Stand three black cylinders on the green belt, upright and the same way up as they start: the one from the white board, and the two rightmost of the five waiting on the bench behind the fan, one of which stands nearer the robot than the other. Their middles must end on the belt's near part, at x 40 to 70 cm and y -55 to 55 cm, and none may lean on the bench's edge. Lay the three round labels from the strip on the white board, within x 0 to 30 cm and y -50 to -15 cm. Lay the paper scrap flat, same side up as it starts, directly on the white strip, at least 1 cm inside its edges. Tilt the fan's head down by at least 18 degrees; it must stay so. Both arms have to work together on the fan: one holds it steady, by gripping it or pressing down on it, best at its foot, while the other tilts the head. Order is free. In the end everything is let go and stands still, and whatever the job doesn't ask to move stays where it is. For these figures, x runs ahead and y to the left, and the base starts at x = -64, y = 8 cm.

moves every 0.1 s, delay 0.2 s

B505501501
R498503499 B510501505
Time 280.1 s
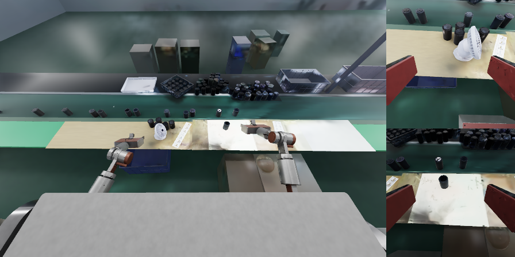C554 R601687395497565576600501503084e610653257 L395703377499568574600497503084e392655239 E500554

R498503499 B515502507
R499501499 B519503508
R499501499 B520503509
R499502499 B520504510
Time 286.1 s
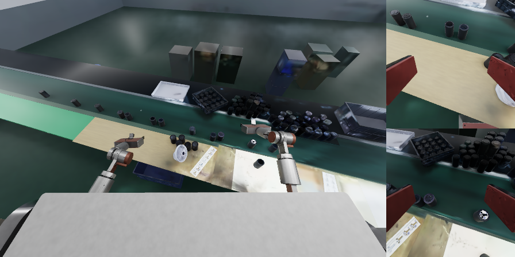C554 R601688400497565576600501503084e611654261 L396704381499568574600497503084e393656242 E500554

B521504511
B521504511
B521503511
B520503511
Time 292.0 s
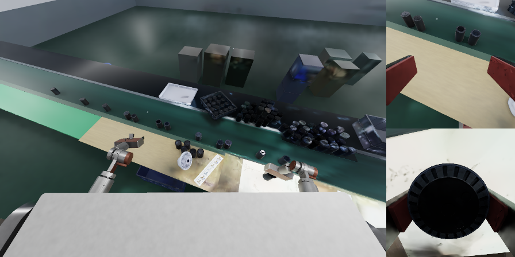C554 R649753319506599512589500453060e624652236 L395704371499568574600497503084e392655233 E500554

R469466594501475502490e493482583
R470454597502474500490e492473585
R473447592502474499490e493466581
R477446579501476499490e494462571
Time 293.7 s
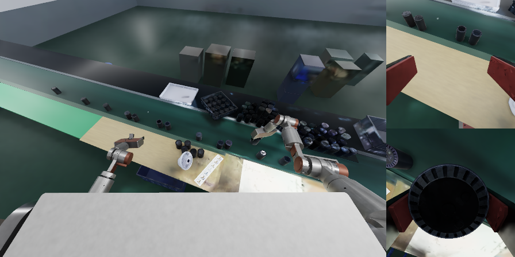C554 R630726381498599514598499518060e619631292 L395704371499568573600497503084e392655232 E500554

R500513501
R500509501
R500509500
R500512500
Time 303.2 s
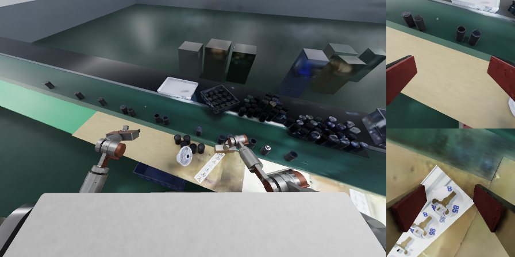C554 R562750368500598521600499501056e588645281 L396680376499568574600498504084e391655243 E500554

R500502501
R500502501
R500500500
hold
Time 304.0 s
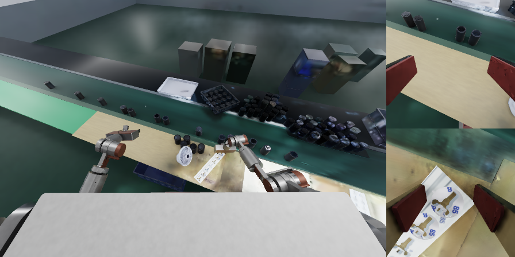C554 R562750369500598522600500501056e588644281 L396680376499568574600498504084e391655243 E500554

R500500500500500500490
hold
hold
hold
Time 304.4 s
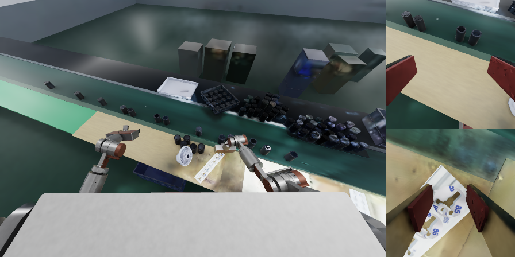C554 R561750369500598521600500501039e587644281 L396680376499568574600498504084e391655243 E500554

R500501500500500500506
hold
R500495501
R500489501
R500473500
R500460499
R500456499
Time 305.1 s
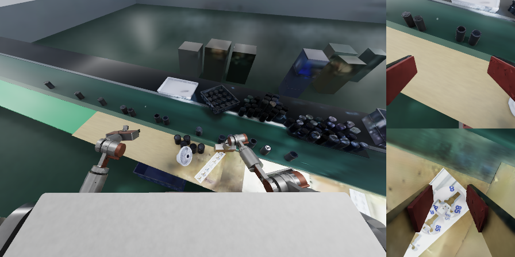C554 R561746369500598522600500502039e588645280 L396680376499568574600498504084e391655243 E500554

R500456499
R501475500
R501494500
hold
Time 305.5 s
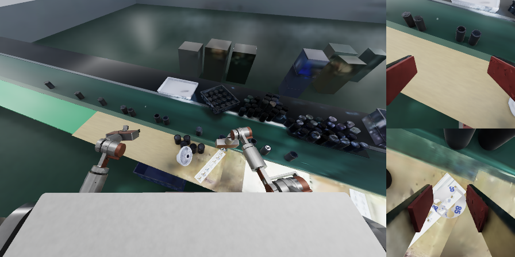C554 R561729369500598522600500502039e590647276 L396680376499568574600498504084e391655243 E500554

hold
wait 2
R509505497500504501500e503502497
R534516487498515502500e512507486
R568529473497529503500e523511474
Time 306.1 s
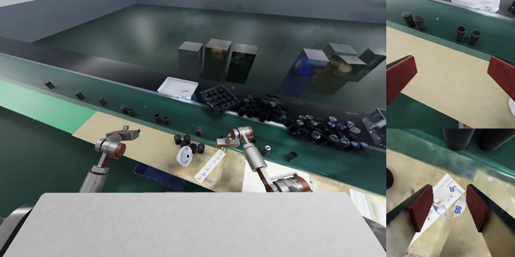C554 R562728369500598521600500501039e591648275 L396680376499568574600498504084e391655243 E500554

R597537459497539503500e532514461
R618538447497544501500e538513454
R626531440498544498500e539509453
R620522438500540496500e536505455
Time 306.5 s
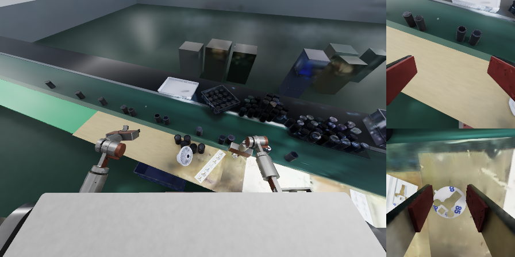C554 R593740356504598517589504455039e600651264 L396680376499568574600498504084e391655243 E500554

R599512446500532495500e530502462
R562505465500519497500e519500477
R525502486500507499500e507500491
R504501496
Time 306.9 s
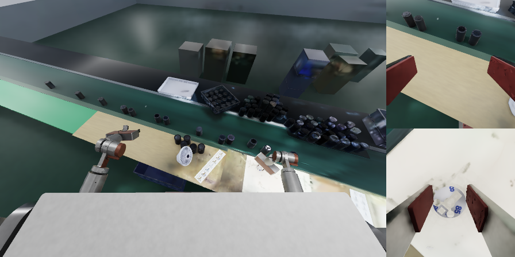C554 R638748334517598511554500416039e614654248 L396680377499568574600498504084e391655243 E500554

hold
hold
hold
hold
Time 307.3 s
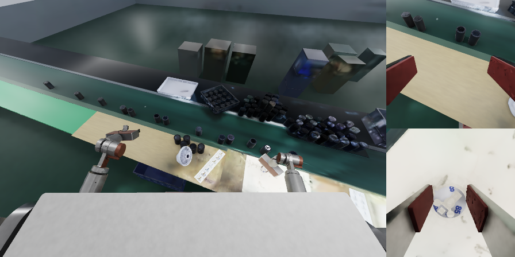C554 R642748333518598510552500414039e615653246 L396680376499568574600498504084e391655243 E500554

R500505500
R500510500
R500507500500500500517
R500502501500500500517
R500500501500500500507
hold
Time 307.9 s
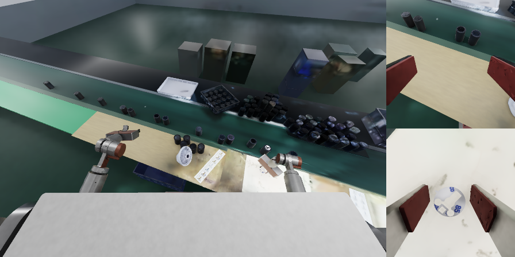C554 R642750333518598510551500414052e615653247 L396680376499568574600498504084e391655243 E500554

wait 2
R500494500
R500487500
R500476500
R500467499
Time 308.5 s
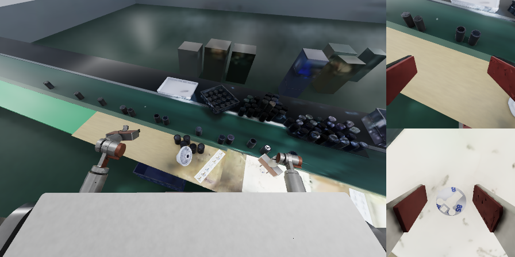C554 R642748333518598511552500414055e615653247 L396680376499568574600498504084e391655243 E500554

R500461499
R500458500
R501456500
R501456500
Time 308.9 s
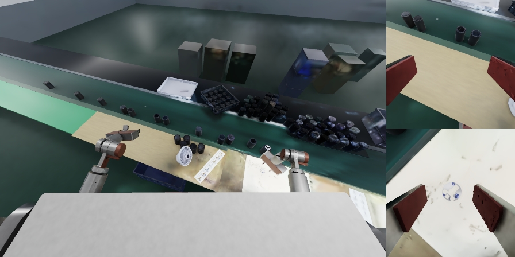C554 R641734333517598510552500414055e616654244 L396680376499568574600498504084e391655243 E500554

R500475500
R500494500
hold
hold
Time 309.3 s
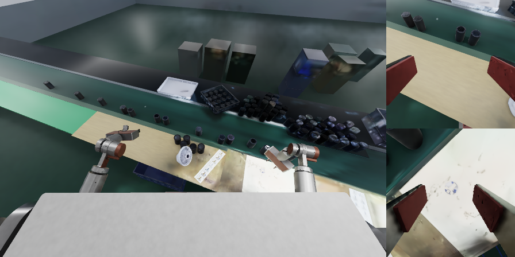C554 R641720333518598511551500414055e617653244 L396680376499568574600498504084e391655243 E500554

R490507506500497500500e495501502
R460523519501488500500e482503509
R422540535501476501500e467504517
R389549544502466500500e455502525
R368546546505460499500e448499528
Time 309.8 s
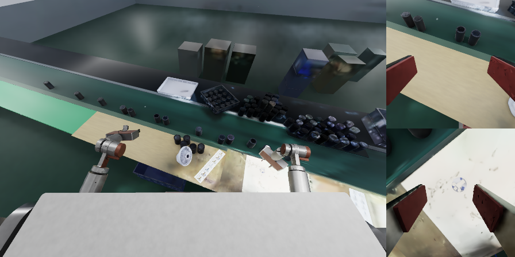C554 R630727338516598513562500422055e612654247 L396680376499568574600498504084e391655243 E500554

R361537541507458498500e448496527
R370525532508461496500e452493525
R396513522508468496500e462493520
R436505512505480498500e477495511
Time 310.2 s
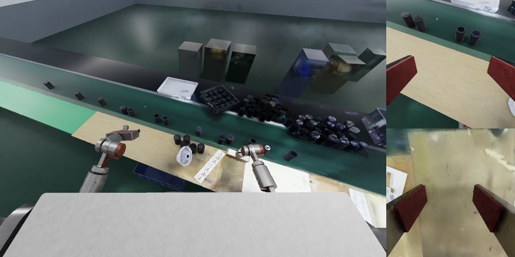C554 R577745355507596527595502468055e593653257 L396680376499568574600498504084e391655243 E500554

R475501505502492499500e491498505
R496500501
R500501500
hold
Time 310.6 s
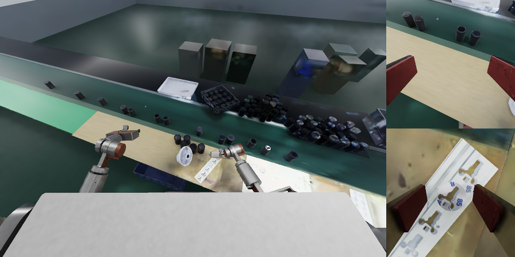C554 R554747359502594534600500493055e584651261 L396680376499568574600498504084e391655243 E500554

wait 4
R500502501
R501503501
R501502502
R500502502
R501502501
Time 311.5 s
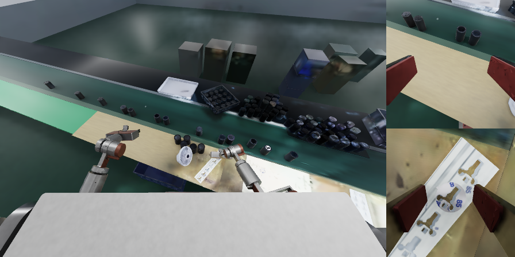C554 R554748359503594534600500493055e584651262 L396680376499568574600498504084e391655243 E500554

R501502501
R500502501
R500503502
R501503501
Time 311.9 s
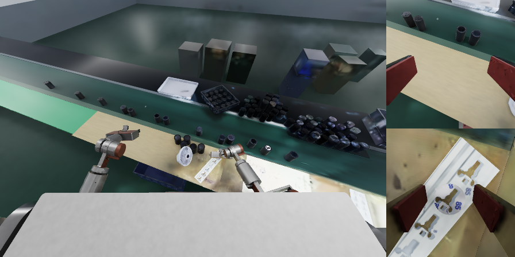C554 R554749360503594534600500493055e584651262 L396680376499568574600498504084e391655243 E500554

hold
R500501500
R500502500
hold
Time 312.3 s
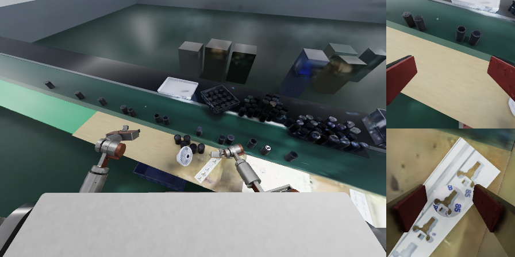C554 R554750360503594534600500493055e584651263 L396680376499568574600498504084e391655243 E500554

R500501501
R500502500
R500502500e505501503
R499502500e505501503
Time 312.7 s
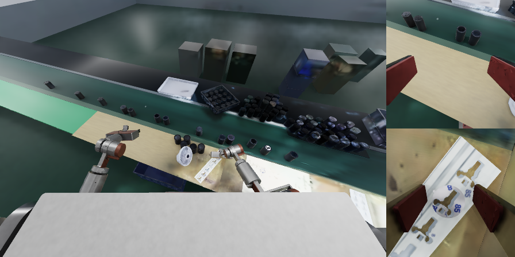C554 R555750360503594534600500493055e584651263 L396680376499568574600498504084e391655243 E500554

R501502500
R500500500
hold
hold
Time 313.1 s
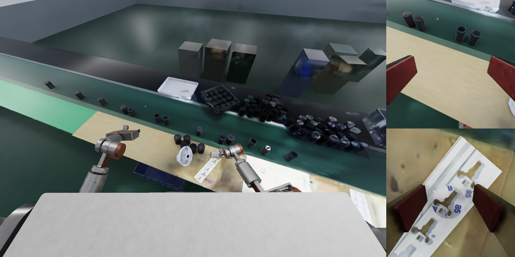C554 R554750360502594535600500493055e585651264 L396680376499568574600498504084e391655243 E500554

hold
R500500500500500500480
R500500500500500500480
R500501500500500500491
hold
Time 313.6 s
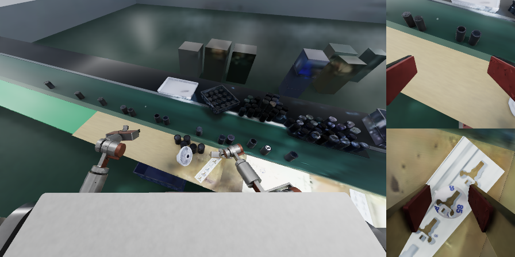C554 R554750360502594535600500493041e585651264 L396680376499568574600498504084e391655243 E500554

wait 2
R500500500500500500506
hold
R500495499
R500490497
R499473490
R499459485
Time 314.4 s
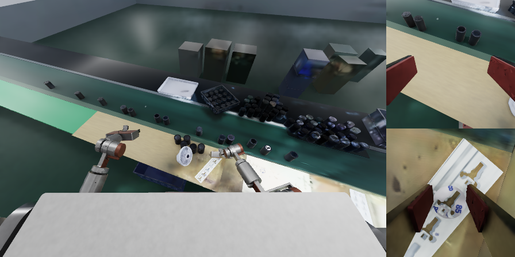C554 R554749360502594535600500493039e585651263 L396680376499568574600498504084e391655243 E500554

R499455482
R499455481
R499475488
R500494496
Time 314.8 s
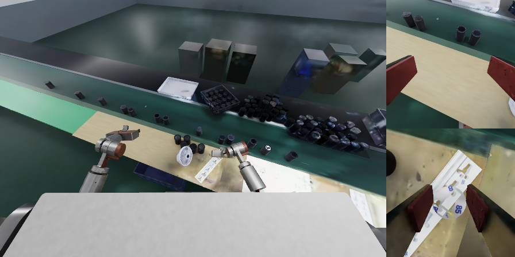C554 R553732354502594535600500493039e587653255 L396680376499568574600498504084e391655243 E500554

hold
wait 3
R510505497500504501500e502501497
R537516489498514502500e509503487
R572529476497527503500e518504476
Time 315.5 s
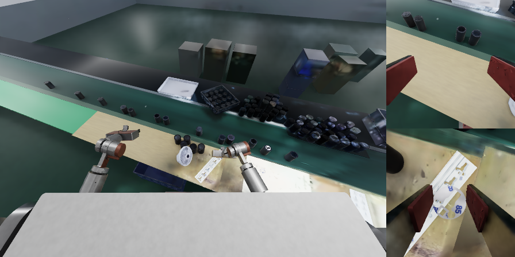C554 R554728352502594534600500492039e588654251 L396680376499568574600498504084e391655243 E500554

R602536463497536502500e525504466
R622537450497540500500e529503460
R628531441499541498500e531500458
R621522439500538496500e530498460
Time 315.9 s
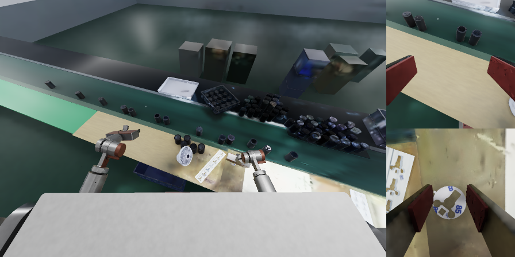C554 R587740341512595528587503451039e595655241 L396680376499568574600498504084e391655243 E500554

R599512447501529496500e524497469
R563505466501517497500e515497480
R525502485500507499500e506499492
R504500497
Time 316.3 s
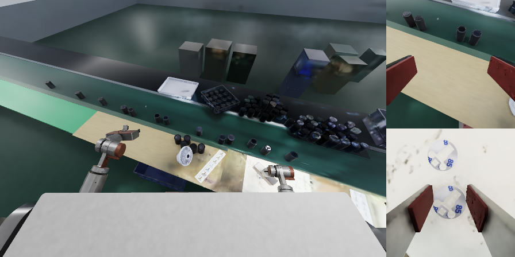C554 R633748319528594518555500416039e606654227 L396680376499568574600498504084e391655243 E500554

hold
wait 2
R500505500
R500509501
R500506500500500500517
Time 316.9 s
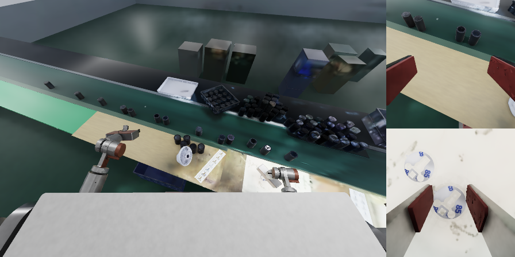C554 R637748317529594517552500414039e607654225 L396680376499568574600498504084e391655243 E500554

R500502500500500500517
R500501500500500500507
hold
hold
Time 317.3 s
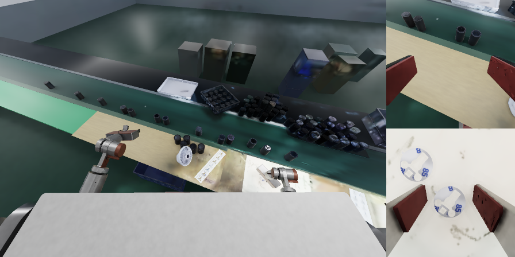C554 R637750317529594517551500414055e607654226 L396680376499568574600498504084e391655243 E500554

hold
R500494500
R500487500
R500476500
R500467500
R500461499
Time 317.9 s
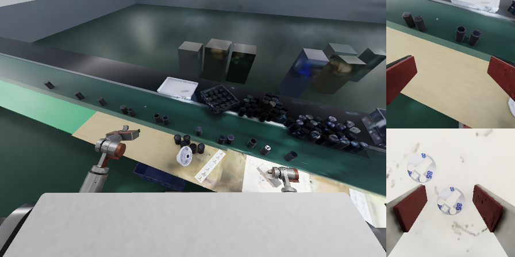C554 R637746318529594518551500414055e607654225 L396680376499568574600498504084e391655243 E500554

R500457499
R500456500
R501456500
R501475500
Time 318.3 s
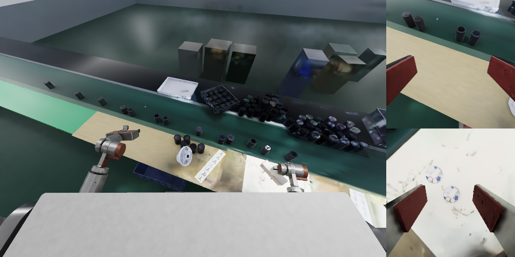C554 R636729318529594518551500414055e608654223 L396680376499568574600498504084e391655243 E500554

R501494500
hold
hold
R487507503499496500500e496501501
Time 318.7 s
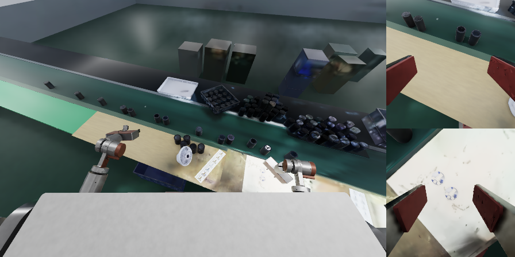C554 R636720318529594518551500414055e608654223 L396680376499568574600498504084e391655243 E500554

R454523512498485502500e485502505
R410539522497472504500e473504511
R371547526497461505500e463504517
R345545523498453504500e457502520
R336537514501449503500e455500521
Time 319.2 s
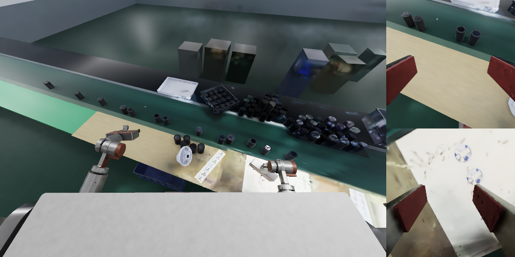C554 R610732323520596521575499434055e601654226 L396680376499568574600498504084e391655243 E500554

R341526504504449501500e458498520
R362516495505455500500e463496518
R395508492505465499500e471496515
R438503494504479499500e483497509
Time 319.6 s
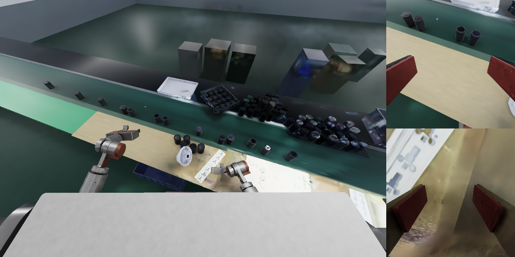C554 R545746327498595530600501501055e585654233 L396680376499568574600498504084e391655243 E500554

R476501498502492500500e494499503
R496500500
hold
hold
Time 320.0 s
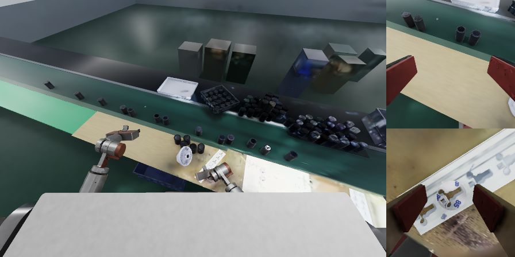C554 R522747324491594533596500527055e577653237 L396680376499568574600498504084e391655243 E500554

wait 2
R499501501
R500502501
R500502501
R500503502
R500503502e507502507
R500502502e508502508
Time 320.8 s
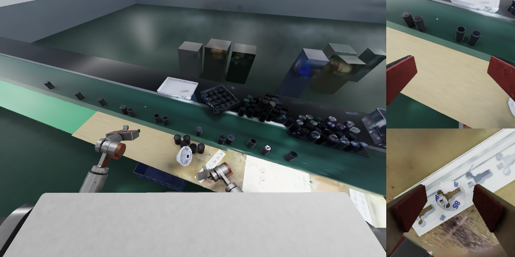C554 R522748325491594533596500527055e577653237 L396680376499568574600498504084e391655243 E500554

R501502502
R500502502
R500503502
R500502502
